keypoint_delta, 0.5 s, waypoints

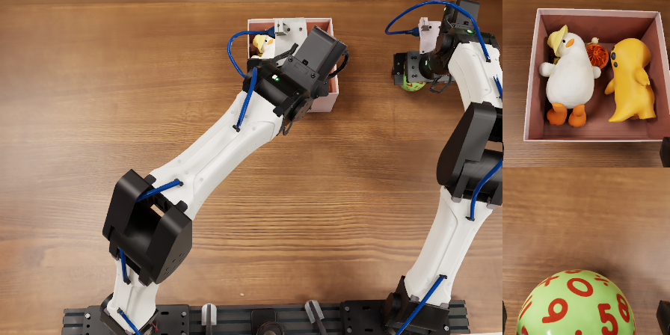R 381 854 501, -1 94 35, 100 -1 4, 94. L 67 690 412, 2 73 68, 100 -4 2, 95. Camera 893, 0 95 30, 100 0 0

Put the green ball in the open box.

R498503499504501495495502497 L500500500504500500495501500
